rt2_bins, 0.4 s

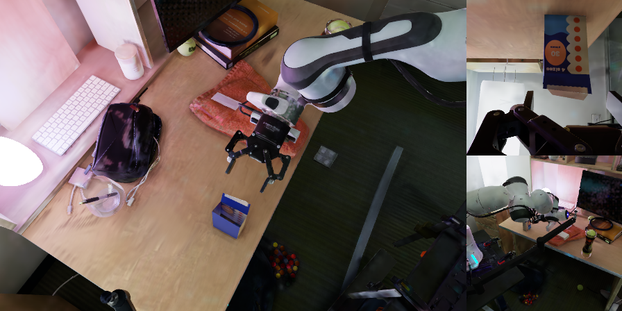R 582 146 137, -24 87 -44, -96 -28 -1, 87. Camera 413 351 804, 32 -32 -89, -69 -72 1

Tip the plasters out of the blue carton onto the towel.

0 128 128 128 128 128 128 0
